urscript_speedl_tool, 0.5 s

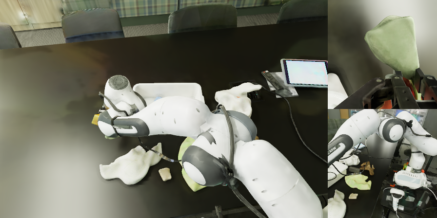R -242 954 657, -25 96 15, -94 -27 19, 22. Camera 1073, 0 79 61, 100 0 0

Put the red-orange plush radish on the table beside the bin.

speedl(in_tool([0.022, -0.013, 0.081, 0.01, -0.01, -0.01]), a=5)
rq_move(254)
